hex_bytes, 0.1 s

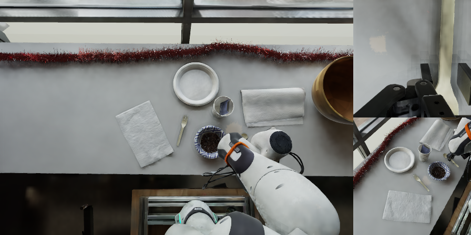R 304 919 39, 1 100 0, -96 1 26, 30. Camera 940, 0 98 19, 100 0 0

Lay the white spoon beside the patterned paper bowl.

8007FC73B7FF8078019D7
